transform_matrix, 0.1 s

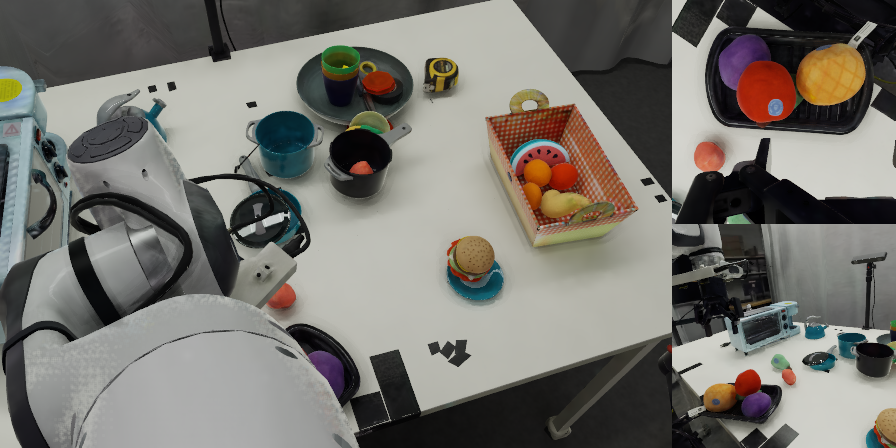R 369 40 224, -13 -12 -98, -55 83 -3, 88. Camera 38 -3 926, 55 -16 -82, -28 -96 0
matrix: -0.823 -0.553 -0.129 0.369 -0.541 0.833 -0.116 0.040 0.171 -0.025 -0.985 0.224; gripper: 0.088

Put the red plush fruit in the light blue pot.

matrix: -0.657 -0.752 -0.049 0.369 -0.750 0.659 -0.057 0.005 0.076 -0.001 -0.997 0.200
